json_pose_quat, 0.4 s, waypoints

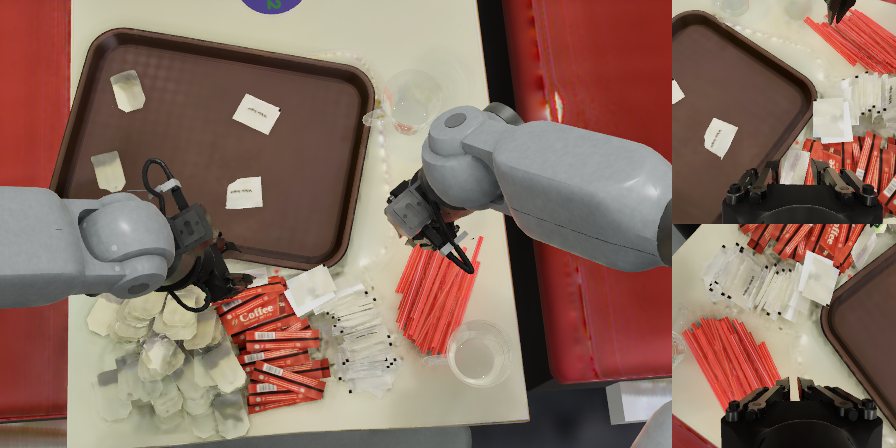R 437 -99 76, -3 13 -99, 67 74 8, 12. L 381 104 83, 20 -34 -92, -85 -52 1, 35. Camera 115 -34 1260, 27 2 -96, 8 -100 0
{"right": {"position": [0.437, -0.099, 0.076], "rotation": [0.036, -0.358, -0.931, -0.056], "gripper": 0.012}, "left": {"position": [0.381, 0.104, 0.083], "rotation": [0.100, 0.854, -0.480, 0.171], "gripper": 0.035}}

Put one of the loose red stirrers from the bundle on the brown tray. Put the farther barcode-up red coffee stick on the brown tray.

{"right": {"position": [0.406, -0.135, 0.068], "rotation": [0.023, -0.266, -0.963, -0.025], "gripper": 0.011}, "left": {"position": [0.333, 0.066, 0.076], "rotation": [0.106, 0.785, -0.587, 0.165], "gripper": 0.034}}
